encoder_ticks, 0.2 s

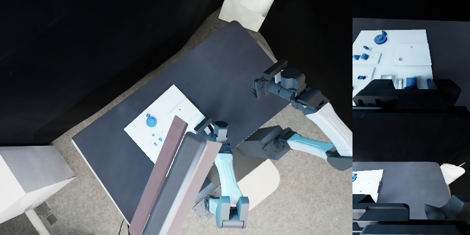R joints -1 72 71 -42 1 0, 332 -256 231, 74 -2 -67, -2 -100 0, 74. L joints -40 97 55 -14 -30 -36, 325 56 43, 69 8 -72, 9 -100 -3, 29. Camera 355 200 1075, 10 -8 -99, -62 -78 0
2039,2862,2861,1567,2055,2051,74,1589,3154,2671,1884,1705,1641,29

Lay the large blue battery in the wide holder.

2039,2862,2861,1567,2055,2051,74,1636,3047,2649,1846,1742,1684,0
